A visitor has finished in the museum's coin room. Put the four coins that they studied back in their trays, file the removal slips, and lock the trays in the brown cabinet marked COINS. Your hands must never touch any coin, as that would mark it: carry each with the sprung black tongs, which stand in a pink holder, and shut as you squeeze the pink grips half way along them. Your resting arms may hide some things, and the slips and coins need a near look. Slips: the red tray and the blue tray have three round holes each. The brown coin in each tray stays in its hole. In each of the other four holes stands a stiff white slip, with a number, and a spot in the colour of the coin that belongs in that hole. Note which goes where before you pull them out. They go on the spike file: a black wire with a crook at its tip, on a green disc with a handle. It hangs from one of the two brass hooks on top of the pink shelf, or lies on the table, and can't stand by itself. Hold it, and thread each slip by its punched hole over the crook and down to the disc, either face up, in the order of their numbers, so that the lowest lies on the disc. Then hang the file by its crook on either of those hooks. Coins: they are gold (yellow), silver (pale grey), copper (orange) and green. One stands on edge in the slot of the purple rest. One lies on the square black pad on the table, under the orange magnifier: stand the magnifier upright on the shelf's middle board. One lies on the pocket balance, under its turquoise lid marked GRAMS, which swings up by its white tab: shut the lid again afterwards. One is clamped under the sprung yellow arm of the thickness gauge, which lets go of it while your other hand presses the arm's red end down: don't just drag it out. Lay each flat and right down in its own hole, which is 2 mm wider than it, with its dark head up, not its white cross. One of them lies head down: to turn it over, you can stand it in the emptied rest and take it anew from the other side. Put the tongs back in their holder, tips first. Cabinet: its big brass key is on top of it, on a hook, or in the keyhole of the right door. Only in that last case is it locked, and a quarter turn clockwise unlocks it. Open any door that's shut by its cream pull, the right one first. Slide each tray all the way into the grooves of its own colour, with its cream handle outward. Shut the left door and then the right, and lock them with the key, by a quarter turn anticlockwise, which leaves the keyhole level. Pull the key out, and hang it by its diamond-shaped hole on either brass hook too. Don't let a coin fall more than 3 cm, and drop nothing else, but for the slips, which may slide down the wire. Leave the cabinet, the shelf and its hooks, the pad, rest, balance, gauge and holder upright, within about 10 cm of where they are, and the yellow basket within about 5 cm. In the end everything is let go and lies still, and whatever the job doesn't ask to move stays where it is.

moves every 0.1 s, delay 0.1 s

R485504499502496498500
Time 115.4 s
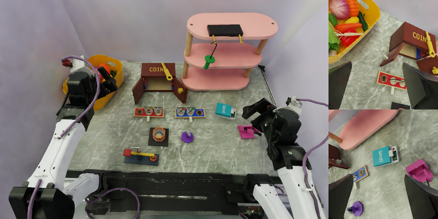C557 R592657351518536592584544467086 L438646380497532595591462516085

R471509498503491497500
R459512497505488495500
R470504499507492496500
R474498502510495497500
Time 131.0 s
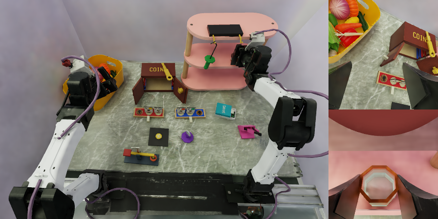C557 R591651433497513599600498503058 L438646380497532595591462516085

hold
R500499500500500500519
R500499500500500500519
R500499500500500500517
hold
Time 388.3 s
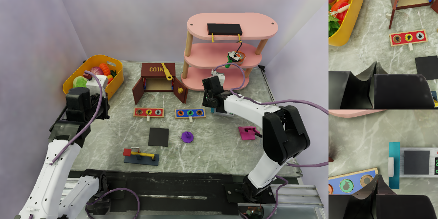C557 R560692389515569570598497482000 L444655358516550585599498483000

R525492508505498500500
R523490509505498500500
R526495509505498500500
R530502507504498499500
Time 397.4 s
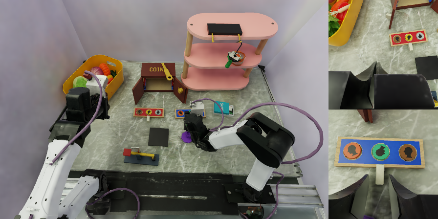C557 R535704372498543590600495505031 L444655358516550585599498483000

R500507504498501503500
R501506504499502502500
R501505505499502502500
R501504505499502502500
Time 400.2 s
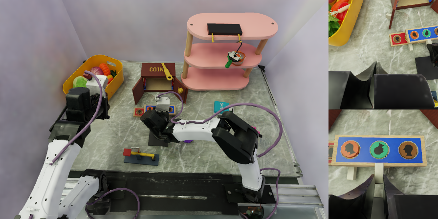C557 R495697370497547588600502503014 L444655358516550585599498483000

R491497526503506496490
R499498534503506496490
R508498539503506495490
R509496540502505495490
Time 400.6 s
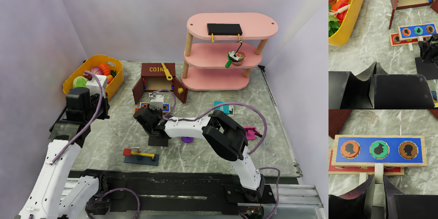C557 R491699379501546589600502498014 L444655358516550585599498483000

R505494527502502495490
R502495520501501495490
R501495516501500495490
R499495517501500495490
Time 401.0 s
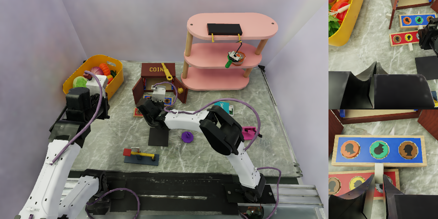C557 R491699387504545589600502495014 L444655358516550585599498483000

R502496515501500495490
R505497513501500495490
R504496510500500495490
R502495509501500495490
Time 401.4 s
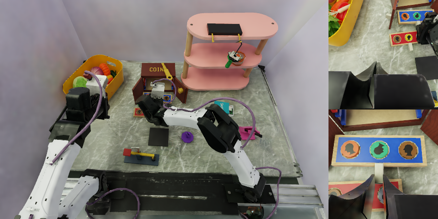C557 R492699392505545589600501494014 L444655358516550585599498483000

R501495510501500496490
R503495509501500496490
R504496509500500496490
R504495507500500496490
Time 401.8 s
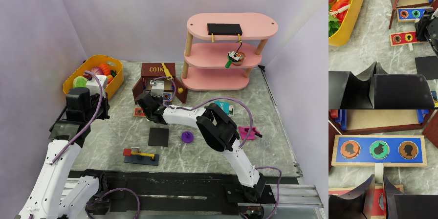C557 R491700395505545589600501493014 L444655358516550585599498483000

R503495504501500496490
R503495501501500496490
R502495499501500496490
R502495499501500496490
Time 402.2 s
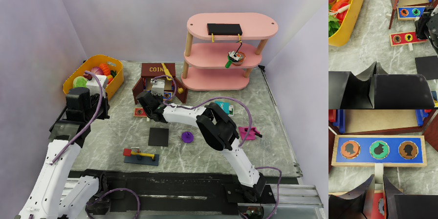C557 R491700396506545589600501493014 L444655358516550585599498483000

R502494499501500496490
R502494499501500496490
R502495499501500497490
R502496500
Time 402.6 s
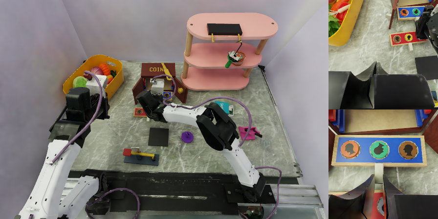C557 R492699396506546589600499494014 L444655358516550585599498483000

R502496500
R502496501
R501496500
R500497501
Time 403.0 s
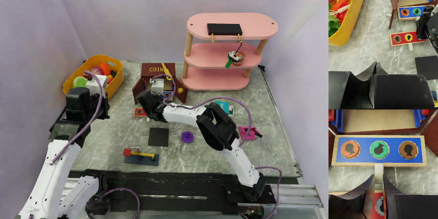C557 R492699396507545589600497494014 L444655358516550585599498483000

R500497500
R500497501
R499498500
R499498500
R499498500
R499498500
R499498500
R499498500
R499498500
R500498501
R500497502
R501497504501500501490
R500497503
R499497502
R499497502
R499497502
R499497502
R499497502
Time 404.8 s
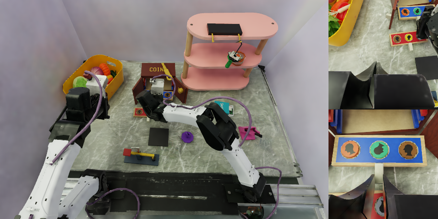C557 R492699396507545589600497493014 L444655358516550585599498483000

R500498502
R500498501
hold
hold
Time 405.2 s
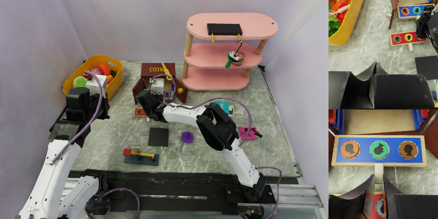C557 R492698397507544589600497494014 L444655358516550585599498483000

hold
R502500502
R504500504
R503500506
R502500507
R500501506
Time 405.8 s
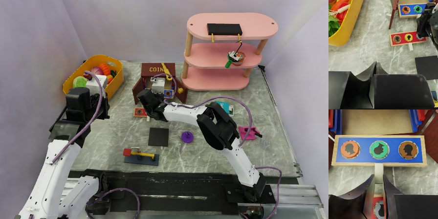C557 R494698399508544590600497492014 L444655358516550585599498483000

R497501506
R496501507
R496501508
R495503508
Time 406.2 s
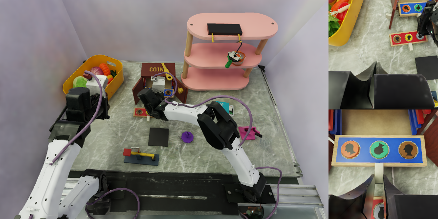C557 R493696400507543590600498493014 L444655358516550585599498483000

R495507506
R494507506
R493510506
R494512506
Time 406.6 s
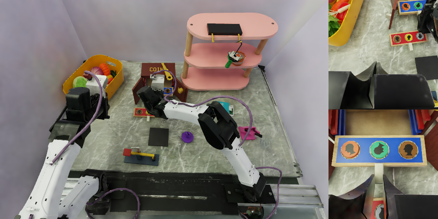C557 R493695400507544590600496494014 L444655358516550585599498483000

R494512506
R495512506
R496512505
R496513505
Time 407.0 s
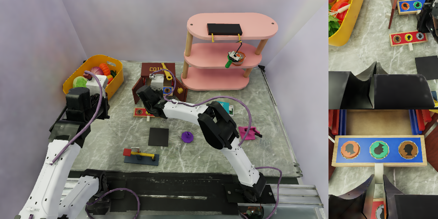C557 R492695400507544590600496494014 L444655358516550585599498483000

R496513505
R496513505
R497512504
R499511503
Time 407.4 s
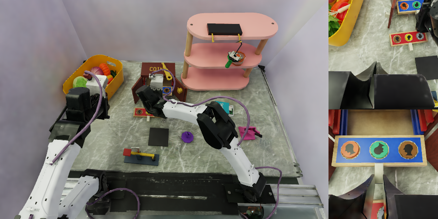C557 R491696401507544590600497494014 L444655358516550585599498483000

R500508501
R501507500
R501505499
R501502499
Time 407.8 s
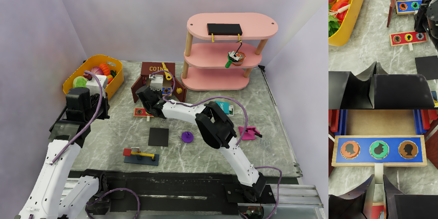C557 R491697402507544590600498494014 L444655358516550585599498483000

R501502499
R501502499
R501502499
R501501499
R501502499
R501502499
R501501499
R501502499
R501502499
R501501496
R501502493
R501502491
R502502490500502499490
R502502488500503499490
R501500487500504499490
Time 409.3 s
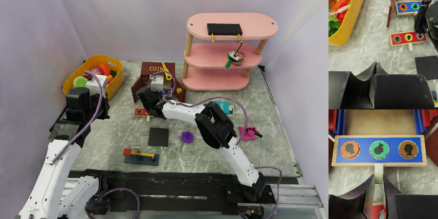C557 R491698402507544589600500493014 L444655358516550585599498483000

R502500486500505499490
R504500487500505497490
R503499489500504496490
R502499489500502496490
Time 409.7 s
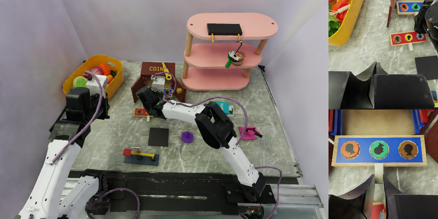C557 R492699401509545589599502489014 L444655358516550585599498483000

R501498490501502495490
R501497491501501495490
R502497491501501495490
R501497494
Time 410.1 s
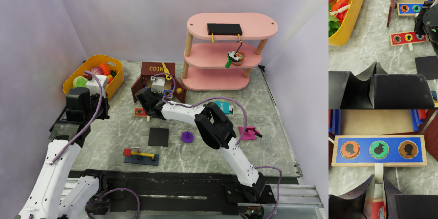C557 R492699399511545589599499488014 L444655358516550585599498483000

R500497498
R500497500
R500497501
R499497501
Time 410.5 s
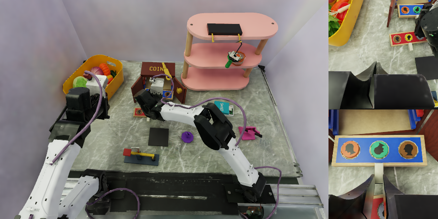C557 R492699398513544589599498487014 L444655358516550585599498483000

R499497501
R499497501
R499497501
R499497501
R499497501
R499497501
R499497501
R497496502
R495495503
R495495503
R495495503
R497499502
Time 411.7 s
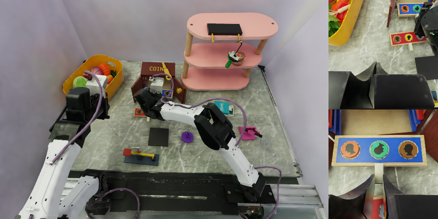C557 R491697399512543589599499487014 L444655358516550585599498483000

R498501501
R498502500
R498502500
R499503500
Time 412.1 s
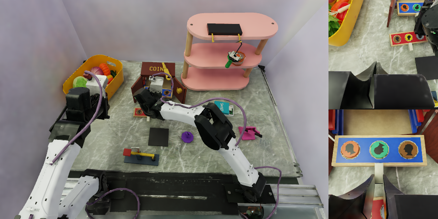C557 R491697399512543590599499487014 L444655358516550585599498483000

R500505500
R500507499
R500507499
R500506499
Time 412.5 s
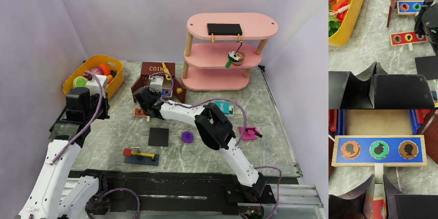C557 R491697399512543589599499487014 L444655358516550585599498483000

R500505500
R499502500
hold
hold
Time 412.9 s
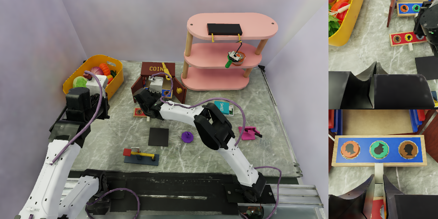C557 R491698399512544589599498488014 L444655358516550585599498483000

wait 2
R501500502
R502502504
R502502506
R500501506
R500501508
R500499509
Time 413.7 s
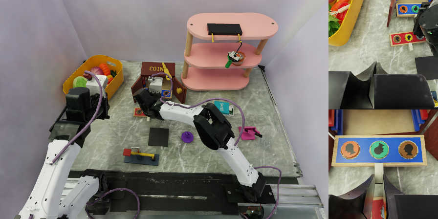C557 R490699399511544589599498489014 L444655358516550585599498483000

R500498509
R500498509
R499498507
R497499506
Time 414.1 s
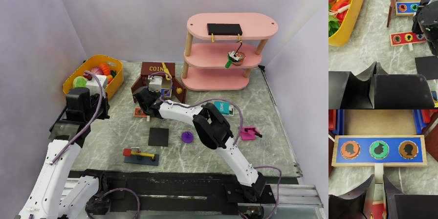C557 R490699401512544589599498488014 L444655358516550585599498483000

R497499504
R497499504
R497499503
R498499503
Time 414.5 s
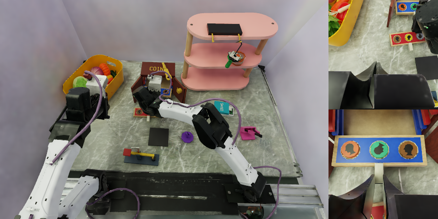C557 R490699402512544589599497488014 L444655358516550585599498483000

R497499503
R497499503
R497499503
R497499502
R498499502
R498499502
R498499502
R498499502
R498499501
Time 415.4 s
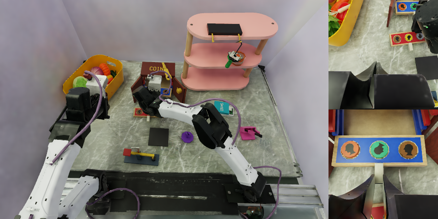C557 R490699402512544589599497488014 L444655358516550585599498483000

R498499501
R498499500
R498499500
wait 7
R499499502
R499499505500501501490
R499498506
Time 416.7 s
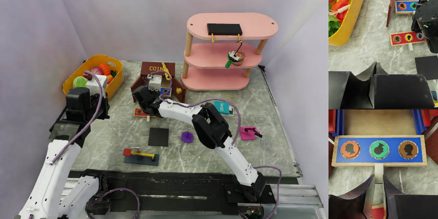C557 R490699403512544589599497488014 L444655358516550585599498483000

R499498507
R502498505
R503498505499499500490
R505498505499498500490
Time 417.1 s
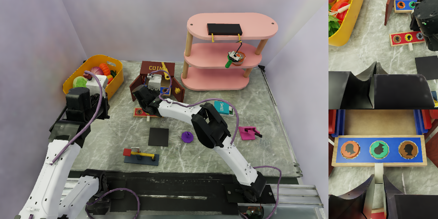C557 R489699404512544589599499488014 L444655358516550585599498483000

R506498506500497499490
R507498506500496499490
R508498505500495499490
R510498503499495498490
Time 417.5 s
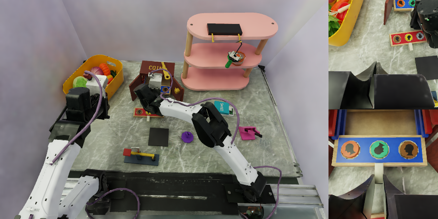C557 R489699407509542590600500490014 L444655358516550585599498483000

R511497502498494498490
R510496499497495498490
R510495497497496498490
R509495496497498498490
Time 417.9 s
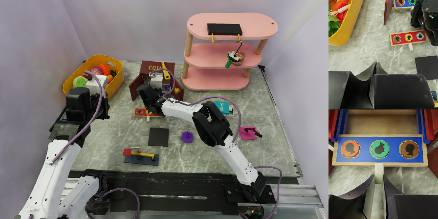C557 R490700409506541591600500494014 L444655358516550585599498483000

R509495494497498498490
R508495494497499498490
R508495494497499498490
R508495494497499498490
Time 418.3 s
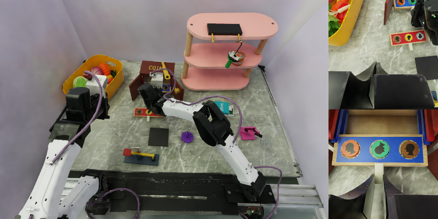C557 R490700409504542591600500496014 L444655358516550585599498483000

R507496495497500498490
R506497495498501497490
R505498497499502497490
R505498499500502498490
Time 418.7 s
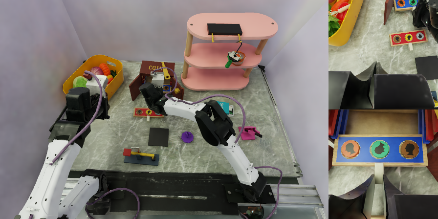C557 R491699408502545589600500498014 L444655358516550585599498483000

R504498500501502498490
R504498500501502498490
R504498500
R504498501501502499490
R504498501501502499490
R504498501501502499490
R503498501
R504498501
R503498501
R503498501
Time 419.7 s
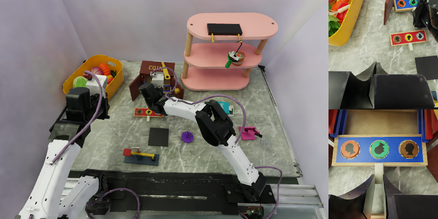C557 R491699407502545589600499498014 L444655358516550585599498483000

R503499501
R501498500499503500490
R498497499498505500490
R497497499498506500490
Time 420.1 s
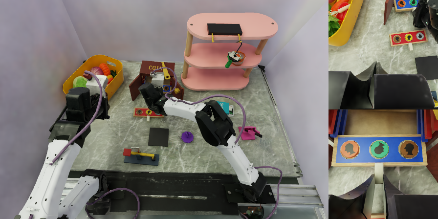C557 R491699407503546589600500497014 L444655358516550585599498483000

R496498500499507500490
R497503504500506500490
R498507507501505500490
R499510511502504500490
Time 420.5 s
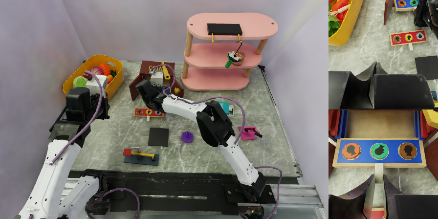C557 R490695405506548588600499493014 L444655358516550585599498483000

R498512513502503500490
R498512516502503500490
R498512519502502500490
R499511518
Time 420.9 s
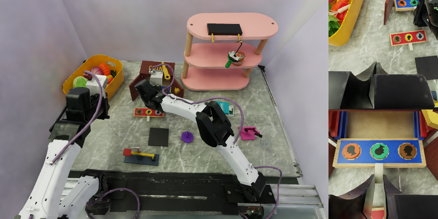C557 R490695406507548587600499492014 L444655358516550585599498483000

R499511517
R499511516
R499511516
R499511516
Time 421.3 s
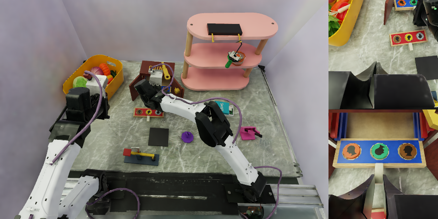C557 R490695406508548587600499491014 L444655358516550585599498483000

R500511515
R499511513
R499509508
R499508505
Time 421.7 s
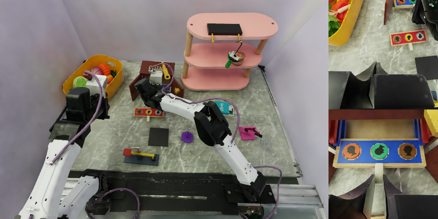C557 R490696409509546588600499490014 L444655358516550585599498483000

R499508503
R499507503
R499507502
R500507502
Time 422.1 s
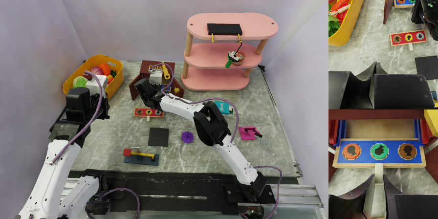C557 R490696409510545589599499490014 L444655358516550585599498483000

R500506501
R500506500
R500506499
R500506499
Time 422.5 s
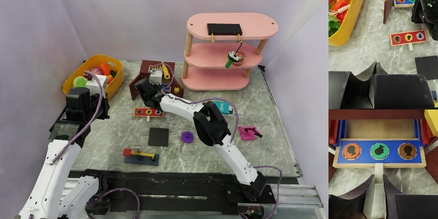C557 R490696410509545589599499490014 L444655358516550585599498483000

R499506499
R499506499
R500506499
R499505498
R499503496
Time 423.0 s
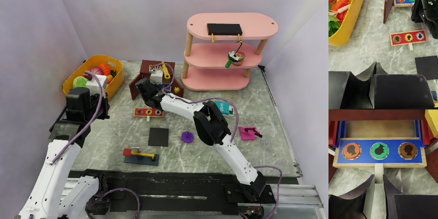C557 R490697411508545589600500491014 L444655358516550585599498483000

R499503495
R499503495
R500503497501500499490
R500502498504500499490
R500502499505500499490
R500501500506500499490
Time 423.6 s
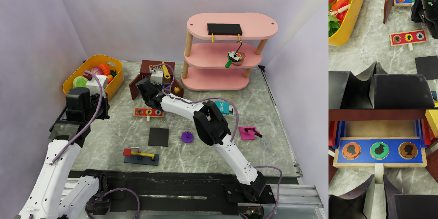C557 R490698412508543590599502490014 L444655358516550585599498483000

R500499499505500498490
R501498498505500497490
R501498498505500497490
R501498499506500497490
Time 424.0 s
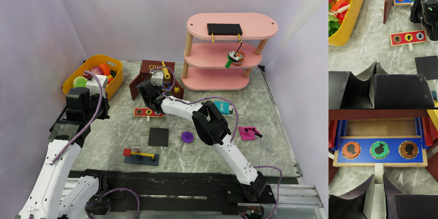C557 R490699413508539592600502490014 L444655358516550585599498483000

R501497500504500497490
R501496501503500497490
R501496503502500497490
R501496505502501497490
